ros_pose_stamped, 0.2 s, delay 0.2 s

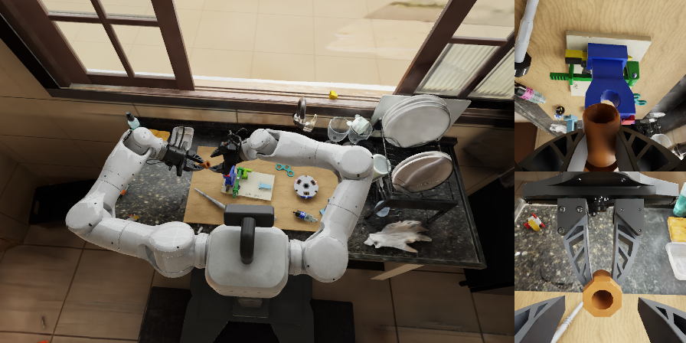R 383 169 205, 0 82 -58, 100 0 0, 54. L 384 215 176, 1 -79 -61, 100 1 1, 24. Camera -178 -25 1209, 47 2 -88, 6 -100 1
right_pose: {position: {x: 0.3831, y: 0.1690, z: 0.2054}, orientation: {x: -0.627, y: -0.628, z: -0.326, w: 0.325}}
right_gripper: {position: 0.0535}
left_pose: {position: {x: 0.3843, y: 0.2152, z: 0.1762}, orientation: {x: 0.635, y: 0.636, z: -0.307, w: 0.315}}
left_gripper: {position: 0.0237}

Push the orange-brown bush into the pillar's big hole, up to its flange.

right_pose: {position: {x: 0.3848, y: 0.1799, z: 0.1949}, orientation: {x: -0.628, y: -0.627, z: -0.328, w: 0.325}}
left_pose: {position: {x: 0.3841, y: 0.2151, z: 0.1761}, orientation: {x: 0.635, y: 0.636, z: -0.307, w: 0.315}}
left_gripper: {position: 0.0000}
